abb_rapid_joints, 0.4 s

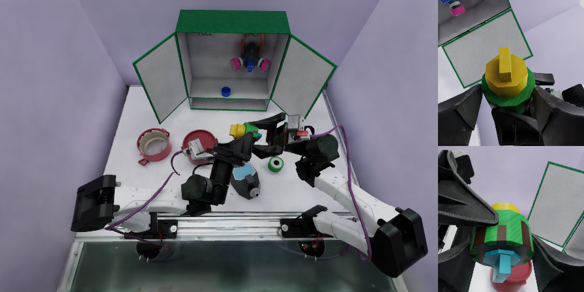R joints 26 60 35 56 -52 10, 214 -46 348, 13 94 30, 95 -20 24, 62. L joints -80 79 43 69 -60 -38, 202 -31 351, 93 -26 25, -32 -30 90, 63. Camera -107 37 850, 49 0 -87, -1 -100 0
T_ROB_R: MoveAbsJ [25.8,60.1,35.0,55.8,-52.4,9.7], vmax, fine, tool0;
T_ROB_R: g_MoveTo 62.0;
T_ROB_L: MoveAbsJ [-80.2,78.7,42.9,68.7,-60.5,-38.4], vmax, fine, tool0;
T_ROB_L: g_MoveTo 62.8;

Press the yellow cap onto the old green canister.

T_ROB_R: MoveAbsJ [25.9,60.1,35.5,55.0,-54.0,9.2], vmax, fine, tool0;
T_ROB_R: g_MoveTo 20.5;
T_ROB_L: MoveAbsJ [-79.9,77.7,42.0,74.5,-64.6,-36.7], vmax, fine, tool0;
T_ROB_L: g_MoveTo 62.3;
